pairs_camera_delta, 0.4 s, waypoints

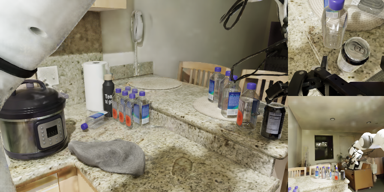R 437 13 730, -6 48 88, 99 -10 12, 88. Camera 495, 0 -96 -29

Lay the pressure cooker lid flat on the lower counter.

position x=-185 y=-59 z=-8 rotation rx=-4.2 ry=-23.1 rz=-17.3 grip=-1
